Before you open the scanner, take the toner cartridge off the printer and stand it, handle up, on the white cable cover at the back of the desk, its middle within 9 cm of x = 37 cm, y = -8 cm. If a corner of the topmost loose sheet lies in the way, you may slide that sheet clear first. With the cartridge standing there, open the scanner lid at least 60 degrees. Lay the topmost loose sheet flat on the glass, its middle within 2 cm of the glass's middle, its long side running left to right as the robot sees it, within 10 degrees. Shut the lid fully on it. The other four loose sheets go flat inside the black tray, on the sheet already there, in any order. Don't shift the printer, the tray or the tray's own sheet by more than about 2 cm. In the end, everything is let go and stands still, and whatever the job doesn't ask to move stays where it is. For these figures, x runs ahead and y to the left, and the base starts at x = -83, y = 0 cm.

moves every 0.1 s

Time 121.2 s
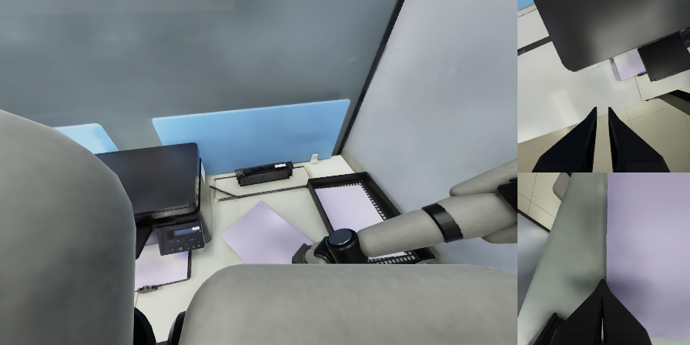C546 R539658290506599490429511570000e599547286 L373578284503597525599501484014e429493216

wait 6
R499479500
R499458501
R491460512501500500514
R486477524502501499510
R482487524501501499509
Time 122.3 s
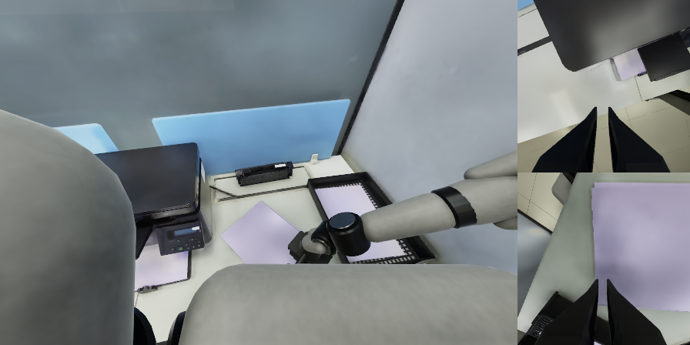C546 R534645295505600492428509569011e599540287 L373578284503597525599501484014e429493216

R478489522501500500509
R478490525501500500509
R477490527501500500506
R484493516
R485494514500500500511
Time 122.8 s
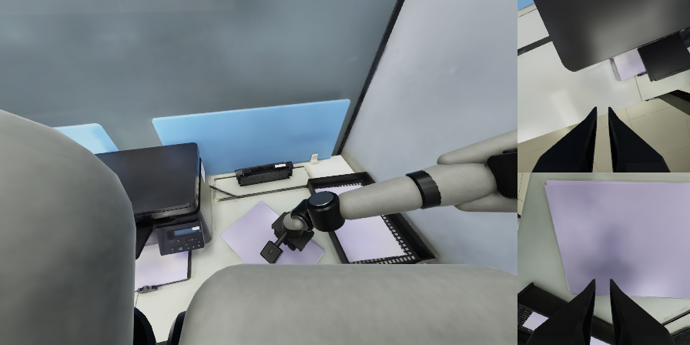C546 R524641307504600495428506570019e594542292 L373578284503597525599501484014e429493216

R482493518500500500511
R475489526501500501506
R482492514
R484496513500500500510
R480496518500500500510
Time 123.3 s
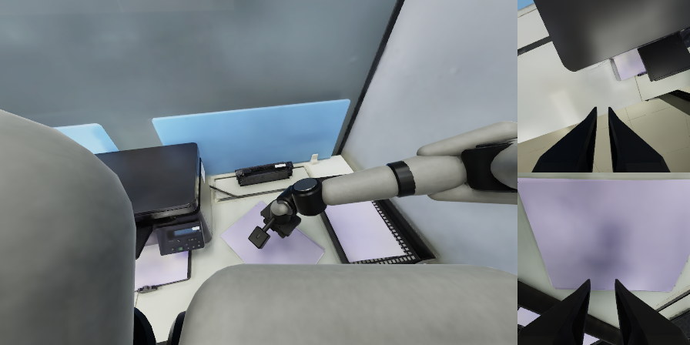C546 R516638318504600497429505570035e588543296 L373578284503597525599501484014e429493216

R474494526501500501506
R481495514
R484500511
R481502517
R475500525500500501500
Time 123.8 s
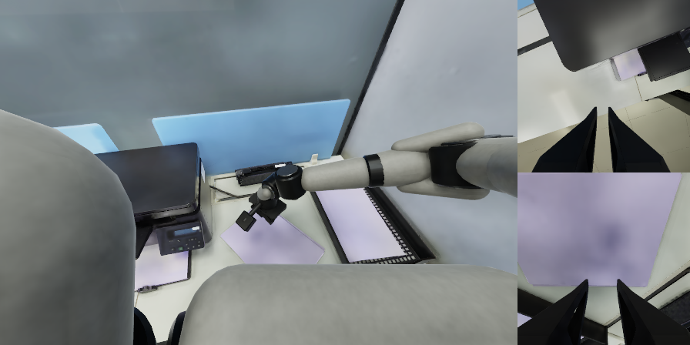C546 R506638330503600499429503570038e579547301 L373578284503597525599501484014e429493216

R481498514
R483502513
R481504519
R478503524501500501500
R480500515
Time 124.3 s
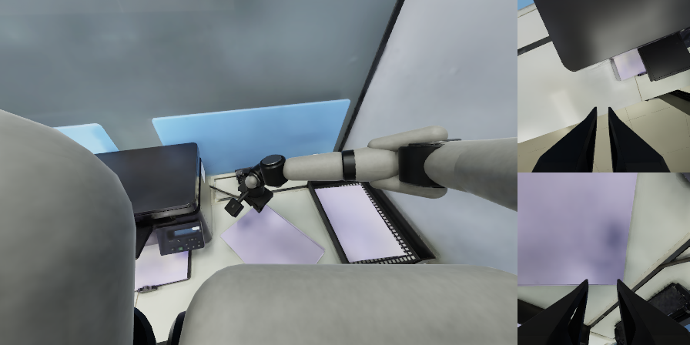C546 R497638340501600500429501571038e570550304 L373578284503597525599501484014e429493216

R486507508
R491512507
R492511507
R492508505
R493506504
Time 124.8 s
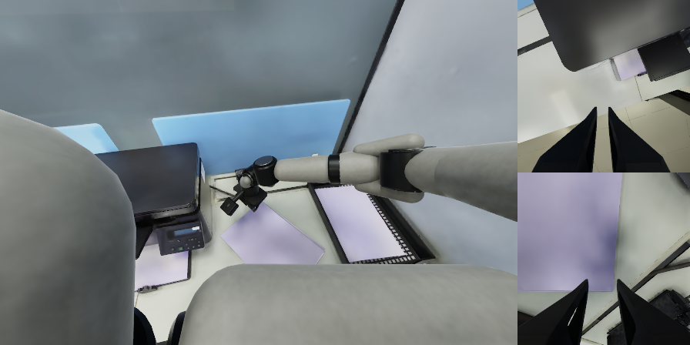C546 R493643344501600499429501570038e565554304 L373578284503597525599501484014e429493216

R494505504
R495505504
R494504504
R495504503
R495503503
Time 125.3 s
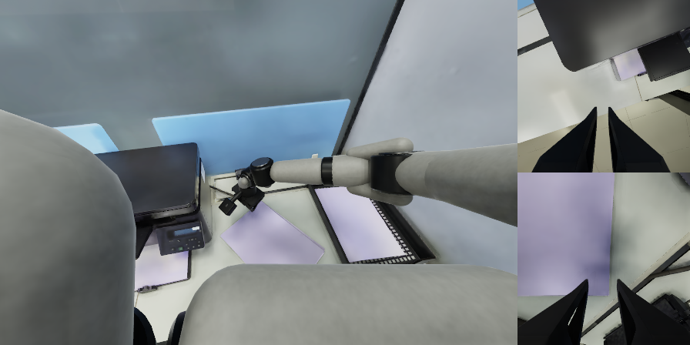C546 R492646346501600499429501570038e562556305 L373578284503597525599501484014e429493216

R497501502
R498499501
R498499500
R498499500
hold
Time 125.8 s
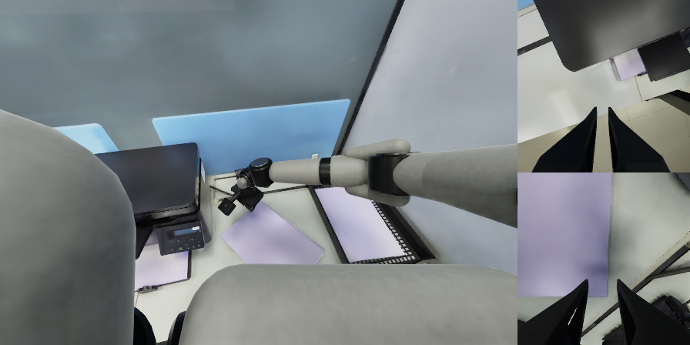C546 R491647346501600499429501570038e561557305 L373578284503597525599501484014e429493216

hold
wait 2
R500502500
R501505500
R500505500
R500505500
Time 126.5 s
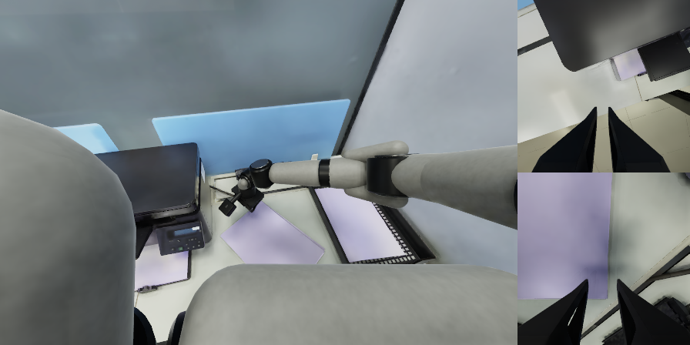C546 R491648346501600499429501570038e560558304 L373578284503597525599501484014e429493216

R499506500
R499505499
R500505499
R500506500
R500506500
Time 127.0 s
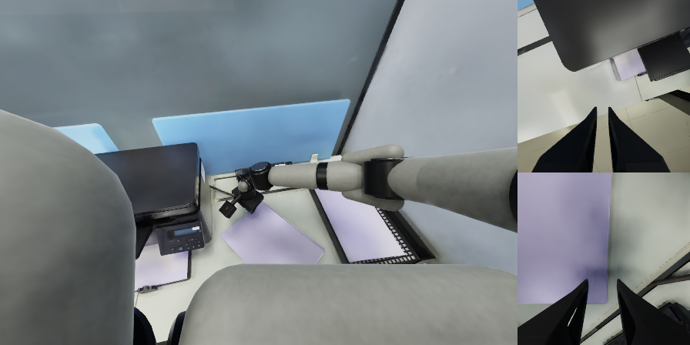C546 R491652347501600499429501570038e559559304 L373578284503597525599501484014e429493216

R499505500
R499505500
R499504500
R500506499
R499506500
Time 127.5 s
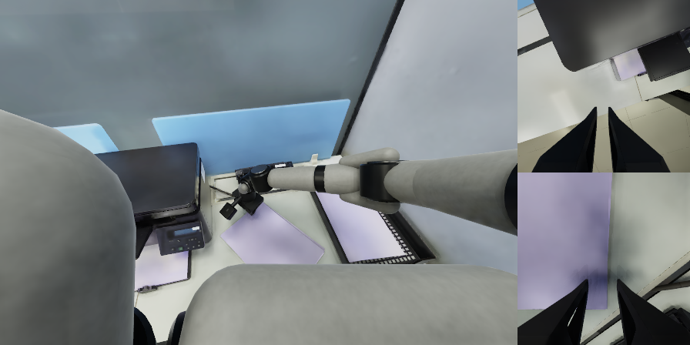C546 R491654347501600500429501570038e558561304 L373578284503597525599501484014e429493216

R499505499
R499504500
R499505500
R500504500
R500503499
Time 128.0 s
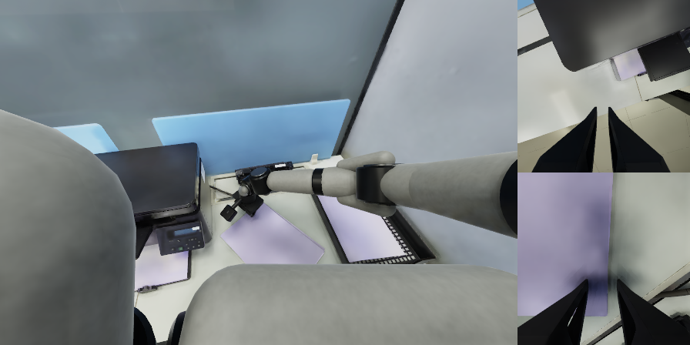C546 R491657347501600499429501570038e557562303 L373578284503597525599501484014e429493216

R500503500
R499503500
R500504499
R500503499
R500502499
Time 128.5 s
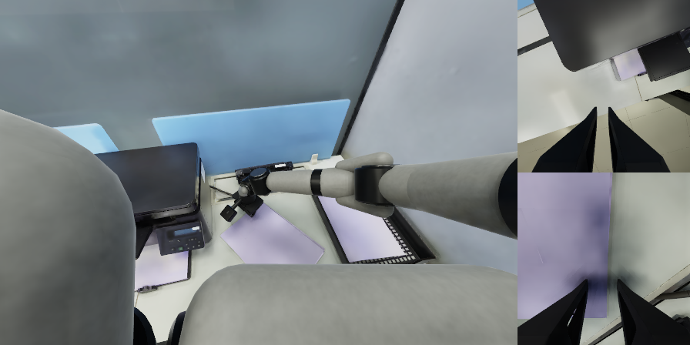C546 R491658347501600500429501570038e556563303 L373578284503597525599501484014e429493216

hold
R501502499
hold
R501502499
hold
R501502499
R501502499500500500462
R501502499500500500462
R501502499500500500476
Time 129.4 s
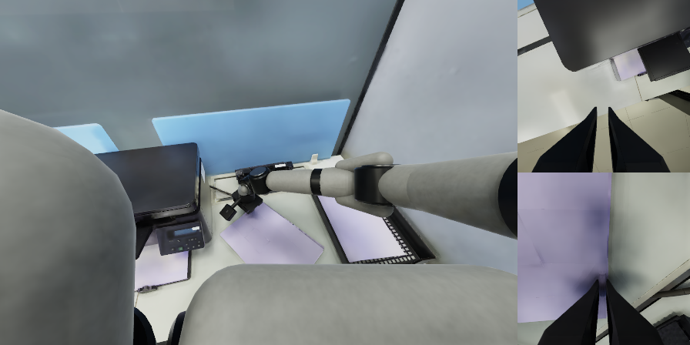C546 R490657348500600500429500570009e556563303 L373578284503597525599501484014e429493216

R502502498500500500493
R502502498500500500493
R501501498500499500493
R501501498
R500500498
R501500498
R501501498
R501501498
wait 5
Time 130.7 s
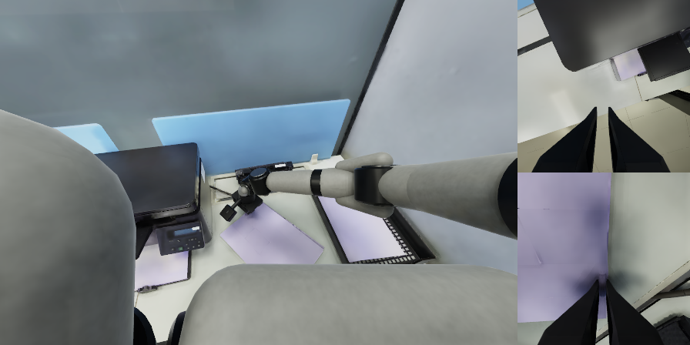C546 R490658348500600501428499570009e557562303 L373578284503597525599501484014e429493216

R507478493497500498493
R512456488496500496493
R516440491497502495493
R518436499498502495493
R519439495497502495493
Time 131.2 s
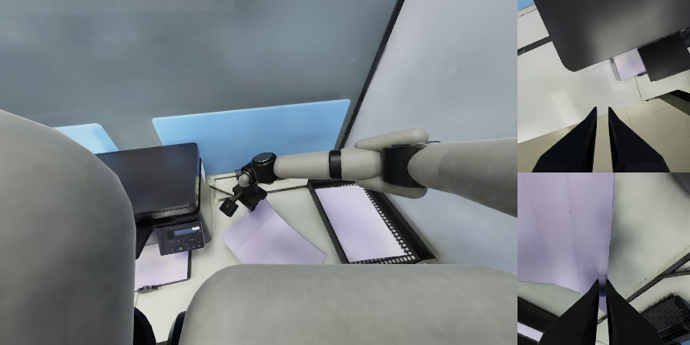C546 R496638339506599492427510568008e566550305 L373578284503597525599501484014e429493216

R519441493497503495493
R518439493498503496493
R517439492498502496493
R518440491498503496493
R519440489498504496493
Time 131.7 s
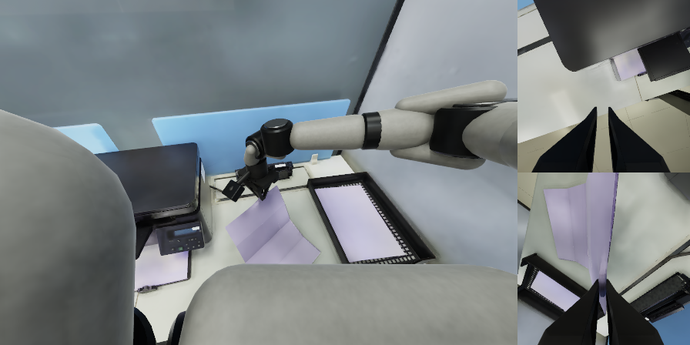C546 R504611332513598485430520568008e576532303 L373578284503597525599501484014e429493216

R519440489498504496493e512446487
R519440489498504496493e509443483
R518438494500505497493
R518439494499506497493
R519440501500510498493
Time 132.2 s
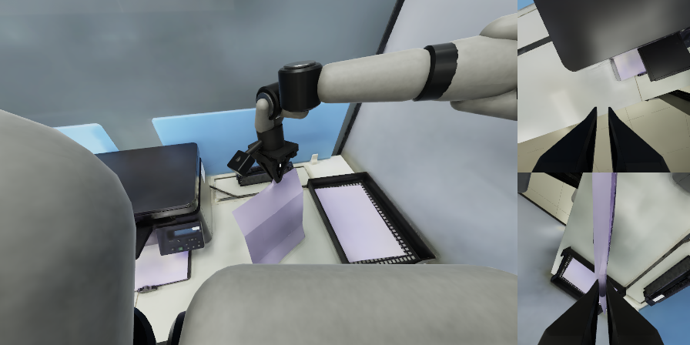C546 R513583326517596478437528572008e582511295 L373578284503597525599501484014e429493216

R518440504501512499493e506455472
R524449502501513500493e508456467
R531455503503513500493
R536473499502511500493
R536486494501508500493
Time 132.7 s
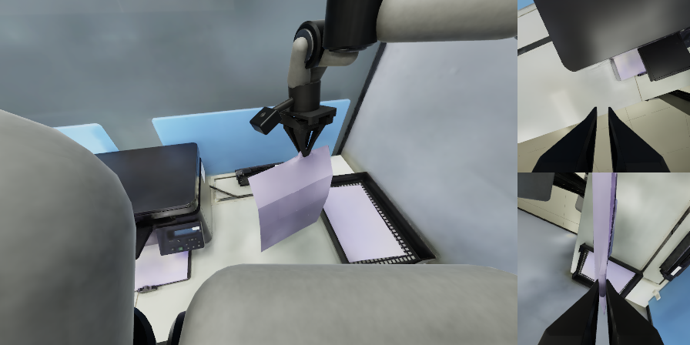C546 R527565326513596477453527584008e589497281 L373578284503597525599501484014e429493216

R534491492500507500493e514483468
R535493493500507500493e511482466
R534490497502507500493
R534490497503506501493
R522494496502504501493
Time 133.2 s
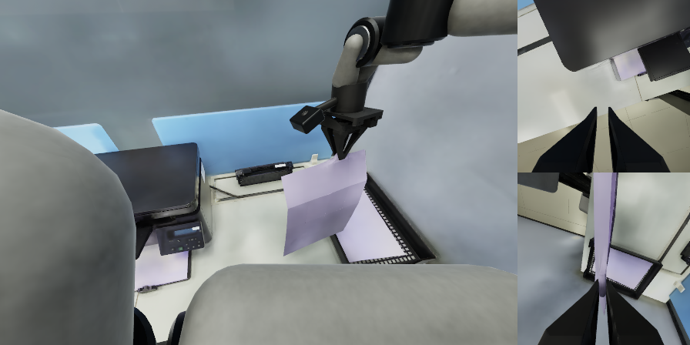C546 R545564322511596474462528588008e596493267 L373578284503597525599501484014e429493216

R523496496501504500493
R528495496501505500493e505492474
R537494494502506500493e507492468
R524491499503505500493
R522490500503504500493
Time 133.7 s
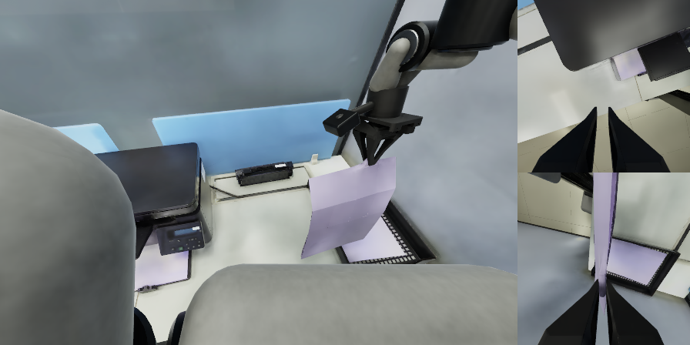C546 R558564319509596473469528591008e599492256 L373578284503597525599501484014e429493216

R528494496501505500493
R537495494501507500493
R525495497502504500493
R525494498502504500493e500496481
R530494496501505499493e500497480
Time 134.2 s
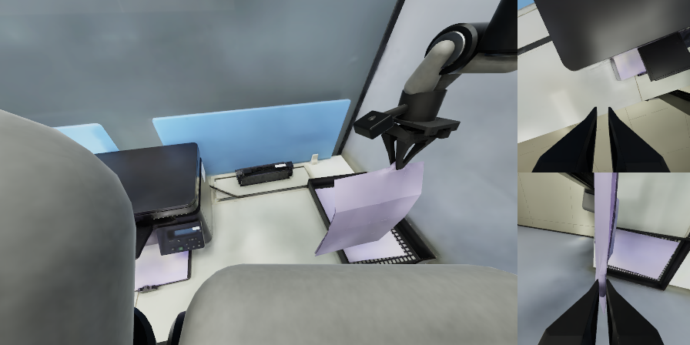C546 R573565315507596472476529593008e602492247 L373578284503597525599501484014e429493216

R535492496502507500493
R522491499503504500493
R525494499502503499493
R530497497501503499493
R534497496501505500493
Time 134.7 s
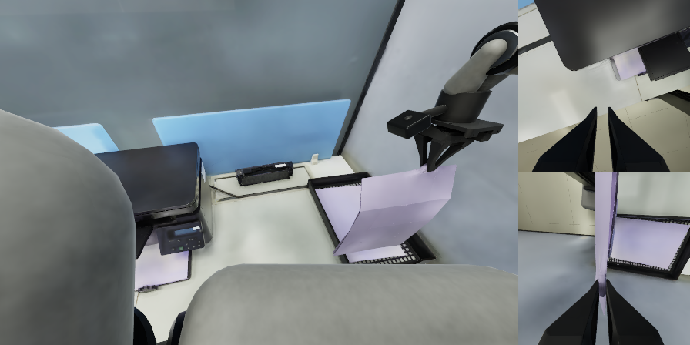C546 R587564313504596473483527595008e604494240 L373578284503597525599501484014e429493216

R535499497501504500493
R530500498
R526500498e498499495
R516499499e496496497
R511495503
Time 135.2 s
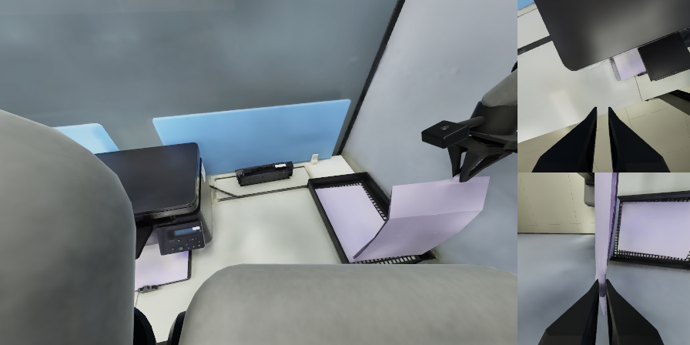C546 R601567310504596471487529595008e605495236 L373578284503597525599501484014e429493216

R506492507503499500493
R509496504
R509496503
R508497502
R509497502
